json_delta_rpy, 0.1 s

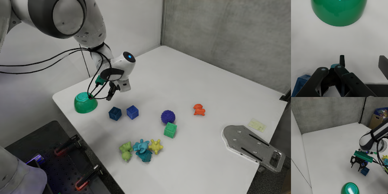R 518 250 88, -18 44 -88, 83 55 11, 60. Camera 177 -394 723, 52 51 -68, 70 -72 0

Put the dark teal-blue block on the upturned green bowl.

{"arm": {"position": {"x": -4.7, "y": -16.8, "z": 1.9}, "rotation": {"roll": -5.0, "pitch": -1.3, "yaw": -3.1}, "grip": 0.87}}
